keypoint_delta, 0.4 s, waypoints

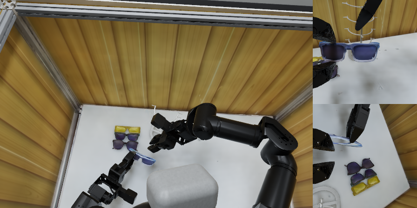R -13 1084 322, -58 82 1, 31 21 93, 22. L -92 1121 280, 47 53 71, -23 85 -48, 40. Camera 1270, 1 89 45, 100 -1 0

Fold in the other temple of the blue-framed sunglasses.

R509498499502501496502500506 L488510498496500498490521493
